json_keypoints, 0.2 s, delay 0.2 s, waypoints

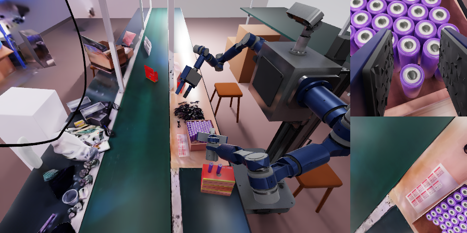R 467 -242 240, 50 43 -75, -58 -48 -66, 85. L 303 12 96, -18 -68 -71, -97 26 0, 27. Camera 542 711 887, -3 -75 -66, -100 3 0
{"right": {"points": [406.6, -293.6, 329.3, 497.5, -216.6, 274.6, 436.8, -266.9, 204.6]}, "left": {"points": [324.7, 93.9, 181.5, 280.2, 18.4, 96.3, 325.2, 6.3, 96.3]}}

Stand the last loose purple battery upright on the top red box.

{"right": {"points": [405.8, -293.6, 329.7, 496.8, -216.5, 275.1, 435.7, -267.0, 204.8]}, "left": {"points": [327.7, 97.0, 173.4, 283.8, 20.2, 89.2, 328.4, 8.5, 89.2]}}
